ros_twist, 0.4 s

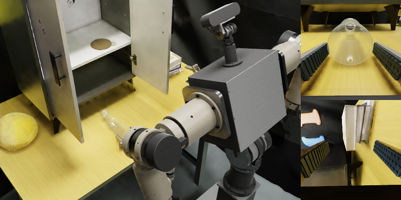R 563 -233 119, 98 -2 -17, -17 0 -98, 76. L 531 215 19, 99 -4 -12, -5 -100 0, 75. Base. Camera -449 936 1248, 56 -51 -65, -67 -74 0

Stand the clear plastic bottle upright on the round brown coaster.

right_twist: {linear: {x: 0.000, y: 0.000, z: 0.000}, angular: {x: 0.00, y: 0.00, z: 0.00}}
right_gripper: {position: 0.076}
left_twist: {linear: {x: 0.015, y: -0.001, z: 0.014}, angular: {x: 0.03, y: 0.32, z: 0.01}}
left_gripper: {position: 0.076}
cmd_vel: {linear: {x: 0.000, y: 0.000}, angular: {z: 0.000}}
